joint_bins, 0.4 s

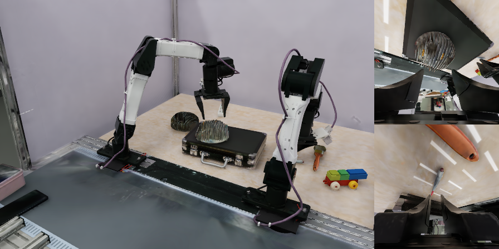R joints -1 104 66 -52 -2 54, 300 -272 43, 2 5 -100, -83 -56 -4, 29. L joints -43 109 100 -76 0 -77, 253 28 160, 7 -6 -100, 56 -82 9, 77. Camera -836 -459 670, 79 44 -42, 49 -87 0

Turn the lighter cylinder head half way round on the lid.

133 124 122 129 128 153 77 128 128 128 128 128 128 208
